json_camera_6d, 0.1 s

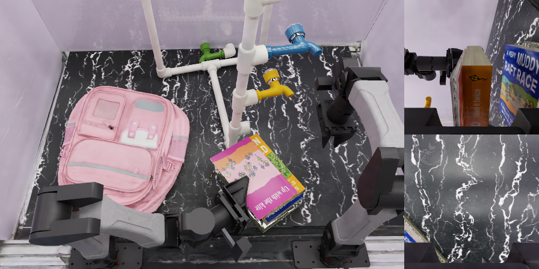R 355 28 920, 3 44 90, 100 -2 -2, 29. L 104 122 840, 83 -42 37, -8 57 82, 30. Camera 953, -3 -51 -86
{"right": {"position": [0.355, 0.028, 0.920], "rotation": [-0.013, -0.899, 0.437, 1.000, -0.024, -0.019], "gripper": 0.029}, "left": {"position": [0.104, 0.122, 0.840], "rotation": [0.555, 0.709, -0.436, -0.078, 0.566, 0.821], "gripper": 0.030}}

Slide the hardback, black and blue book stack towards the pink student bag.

{"right": {"position": [0.355, 0.028, 0.920], "rotation": [-0.014, -0.899, 0.438, 1.000, -0.025, -0.019], "gripper": 0.030}, "left": {"position": [0.109, 0.136, 0.861], "rotation": [0.571, 0.679, -0.461, -0.020, 0.573, 0.819], "gripper": 0.000}}
